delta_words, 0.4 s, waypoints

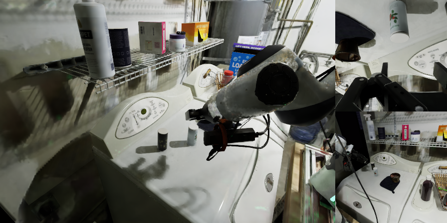R 127 325 489, -14 68 71, -98 -2 -18, 66. Camera 505, 2 53 85, 100 -3 0

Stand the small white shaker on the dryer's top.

R right 5 up 11 away 10 tipaway 1 tipright 2 open 1
